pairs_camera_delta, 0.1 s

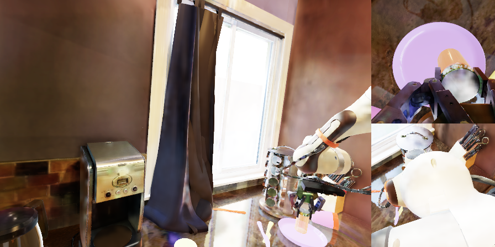R 503 394 769, -8 99 10, -98 -10 18, 45. Camera 538, 8 -99 -10

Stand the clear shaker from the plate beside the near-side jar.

position x=+0 y=-3 z=+1 rotation rx=+0.0 ry=+0.2 rz=-0.1 grip=-41
